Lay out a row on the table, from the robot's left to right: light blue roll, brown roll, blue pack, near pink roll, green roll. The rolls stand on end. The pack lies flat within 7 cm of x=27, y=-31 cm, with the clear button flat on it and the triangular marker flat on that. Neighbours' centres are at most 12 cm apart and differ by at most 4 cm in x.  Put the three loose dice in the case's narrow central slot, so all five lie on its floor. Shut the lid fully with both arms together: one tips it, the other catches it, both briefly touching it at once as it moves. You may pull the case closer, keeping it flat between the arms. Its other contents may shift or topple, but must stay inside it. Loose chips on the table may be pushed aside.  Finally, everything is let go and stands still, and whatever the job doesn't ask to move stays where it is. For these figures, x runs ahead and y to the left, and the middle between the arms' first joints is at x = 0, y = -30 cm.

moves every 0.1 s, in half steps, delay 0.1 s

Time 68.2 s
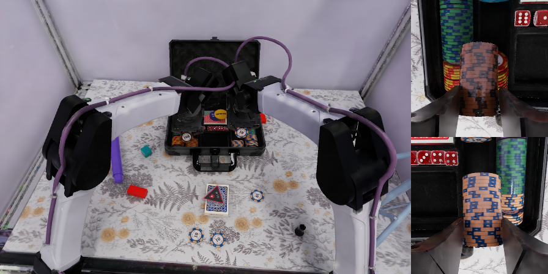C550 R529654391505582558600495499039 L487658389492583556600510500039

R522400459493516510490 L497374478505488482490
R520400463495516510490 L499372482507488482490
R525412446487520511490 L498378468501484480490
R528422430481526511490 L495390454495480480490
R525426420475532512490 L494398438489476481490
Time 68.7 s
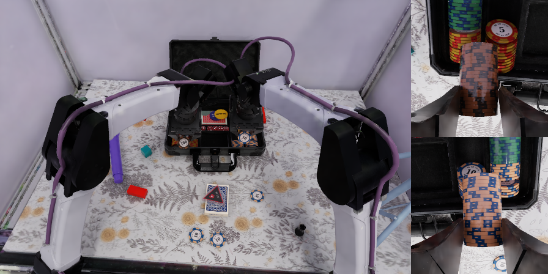C550 R531652382507590543600496492039 L485656380489591541599509506039

R523430414473538512490 L494404432485472481490
R519436415473542514490 L495414426481468479490
R519448415471546514490 L495426422479464479490
R517456415471548514490 L502430430483460477490
R513458419473550516490 L508434437487458477490
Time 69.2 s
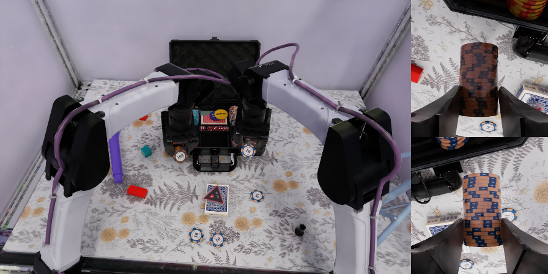C550 R533652367509598520596497473039 L483655364487598516597510523039

R509464421475552516490 L510440437489456477490
R507468419475552518490 L508446435489456477490
R507472413473552518490 L508450433486456475490
R507468415473554520490 L510452435486456473490
R503466418475554524490 L514454437488456469490
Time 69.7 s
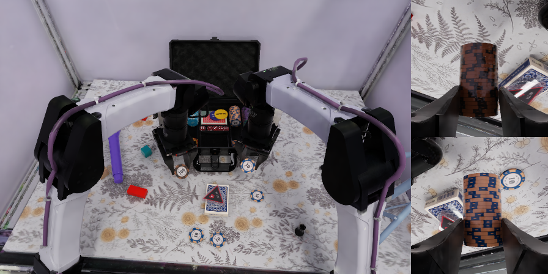C550 R533655355504600499585497448039 L483657351491599495588510546039

R501468422478552525490 L518458439488456467490
R497474426476548530490 L521466451488458463490
R492480438476546534490 L526472464487460457490
R487492453476540540490 L527484480485464453490
R486498463476534542490 L527490490485470451490
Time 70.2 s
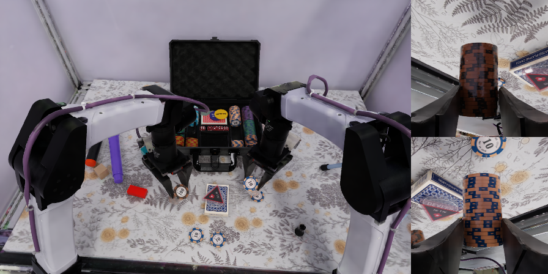C550 R534659342488597481568495427039 L482661336505597474575513565039

R484490475484524535490 L528480504495480456490
R481484485486516533490 L531476512499488456490
R481482491488510531490 L533472518501492458490
R483488489486508531490 L529476518500494460490
R489494485484506527490 L523478517500496464490
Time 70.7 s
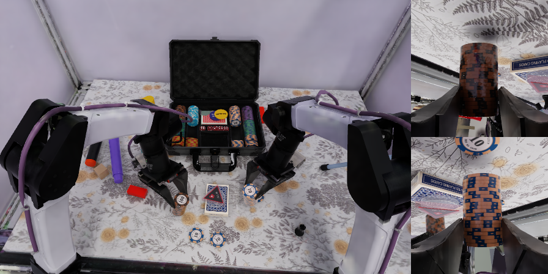C550 R533663340470592476560498420039 L483665334523591465569510572039

R491492485485502521490 L521476515502500470490
R491488487485500521490 L519480513500502472490
R489486489487500521490 L519482513500504474490
R491488487485500523490 L517484513500502472490
R493490486485500523490 L515486513498502472490
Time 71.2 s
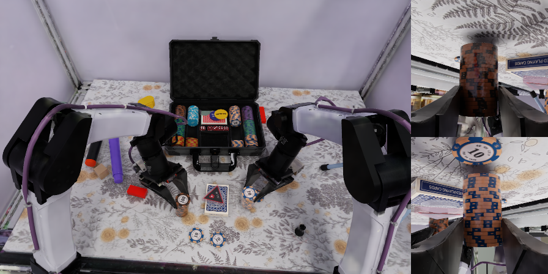C550 R533667339463588471559498419039 L484668334530587461568509572039

R493484484487500519490 L515480513502502474490
R493478484489500515490 L515474515505502478490
R493474486491500511490 L515474513509504481490
R493474486491500511490 L513472513509502483490
R493474486491502509490 L513472513509502485490
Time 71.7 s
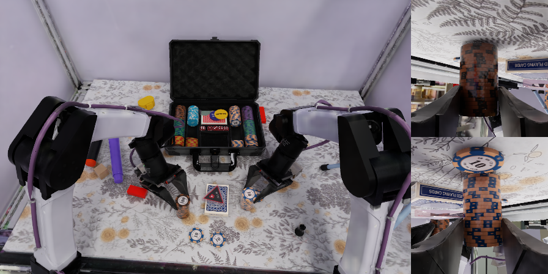C550 R533669339459586469560499420039 L485669334534584458568508572039

R493474486493502508490 L513472513509502485490
R495474486492502506490 L511474513509502487490
R497476486492502506490 L509474511507502490490
R499478488494500502490 L507476512507500492490
R500482494 L507478510506500494490
